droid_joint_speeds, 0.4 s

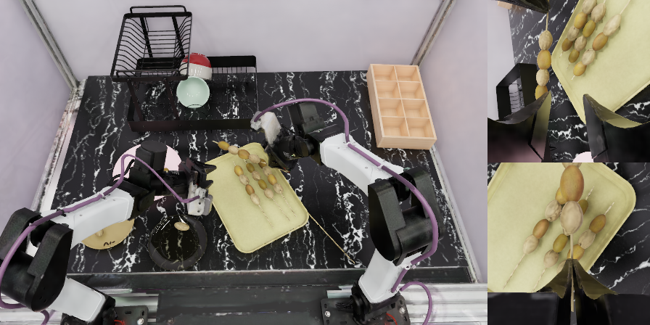R joints 19 100 69 -24 -27 -33, 368 -109 114, 33 60 -73, 87 -49 -1, 2. L joints -27 88 43 9 42 83, 324 50 134, 24 -87 -43, -62 20 -76, 36. Camera -151 -25 956, 53 -1 -85, -4 -100 -1

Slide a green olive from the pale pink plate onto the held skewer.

[0.69, -0.34, -0.73, 0.60, 0.95, 1.12, 1.00, 0.19, -0.03, 0.19, -1.35, 0.01, 0.15, 0.58]
